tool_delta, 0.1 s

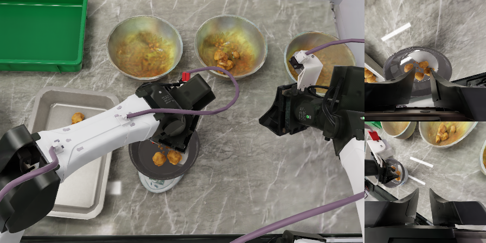R 244 686 295, -49 69 53, 87 31 40, 29. L 34 783 260, 15 96 22, 92 -5 -39, 40. Camera 848, 7 93 37, 100 -8 0

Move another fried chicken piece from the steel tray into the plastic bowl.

R500500500500500500501 L498477446504499493501
